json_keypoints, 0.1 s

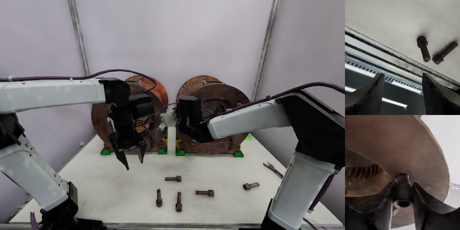R 375 -82 301, 100 3 -2, 1 33 94, 21. L 131 125 176, 15 4 -99, 64 -77 6, 44. Camera -238 -42 500, 93 8 -37, 9 -100 0
{"right": {"points": [255.4, -85.1, 303.1, 375.2, -88.5, 281.5, 375.5, -74.8, 320.6]}, "left": {"points": [113.4, 120.7, 294.4, 151.1, 100.8, 177.8, 110.6, 149.7, 173.7]}}

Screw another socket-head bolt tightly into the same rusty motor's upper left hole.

{"right": {"points": [253.0, -86.5, 302.4, 372.8, -85.2, 290.4, 373.0, -79.0, 309.4]}, "left": {"points": [113.5, 120.9, 294.3, 151.4, 100.9, 177.7, 110.8, 150.1, 173.6]}}
